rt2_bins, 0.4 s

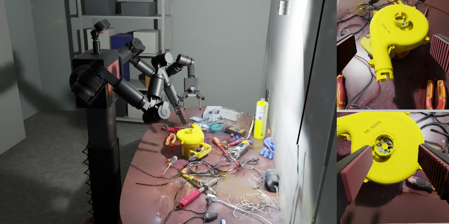R 422 -56 227, 42 1 -91, 7 -100 2, 55. L 461 95 241, 7 -78 -62, -100 -9 0, 84. Camera 516 -1773 904, -10 93 -34, 99 11 0

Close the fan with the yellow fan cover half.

0 121 105 158 128 128 128 88 128 128 128 128 128 128 0
